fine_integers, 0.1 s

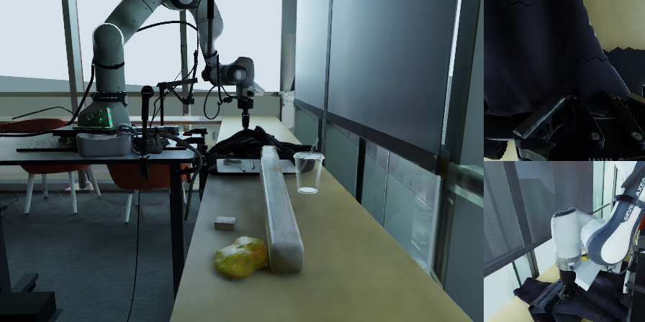R 528 291 91, 1 -2 -100, -1 100 -2, 30. Camera 512 -1566 365, 0 98 -22, 100 0 0
52785,29123,9100,-201,31334,-246,2974

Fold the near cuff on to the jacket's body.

53046,29135,10338,-215,31465,-15,5482
